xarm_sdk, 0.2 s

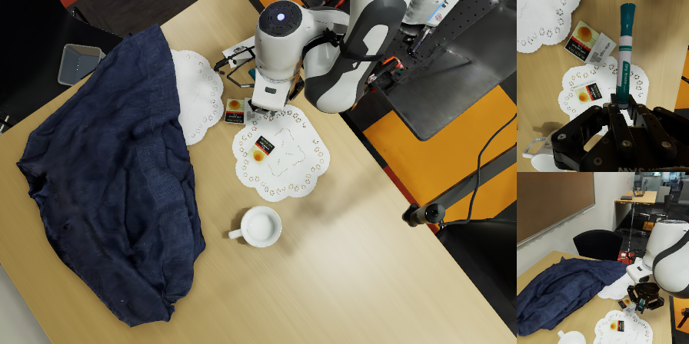R 436 16 111, 8 13 -99, -99 16 -6, 20. Camera 655 226 1129, -9 -11 -99, -79 62 0
arm.set_servo_cartesian([435.7, 15.9, 110.6, -176.4, 8.0, -98.7])
arm.set_gripper_position(190)

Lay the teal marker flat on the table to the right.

arm.set_servo_cartesian([412.5, -13.2, 92.1, -176.1, 1.8, -95.8])
arm.set_gripper_position(3)
